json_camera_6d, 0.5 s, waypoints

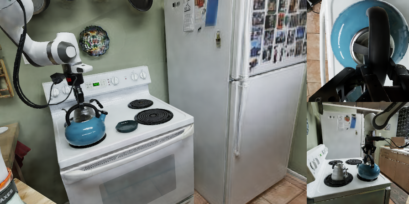R -359 22 976, 9 94 32, -50 -23 83, 29. Camera 516, -8 -93 -35
{"arm": {"position": [-0.359, 0.022, 0.976], "rotation": [-0.863, 0.231, -0.450, -0.498, -0.235, 0.835], "gripper": 0.029}}

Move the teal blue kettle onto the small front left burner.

{"arm": {"position": [-0.360, 0.011, 0.984], "rotation": [-0.863, 0.231, -0.449, -0.499, -0.259, 0.827], "gripper": 0.086}}
